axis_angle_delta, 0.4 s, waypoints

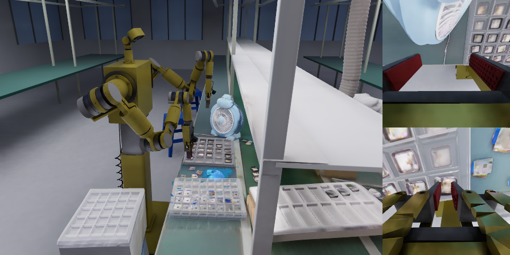R 325 -13 44, 4 3 -100, -14 -99 -4, 20. L 406 426 218, -2 0 -100, -1 -100 0, 83. Camera 492 -1495 761, -10 93 -34, 99 11 0

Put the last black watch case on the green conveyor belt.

right position: 0.9 -0.3 1.9; rotation: 0.97 0.11 -0.22 0.5; gripper: 2.9
left rotation: -0.23 0.84 -0.49 0.1
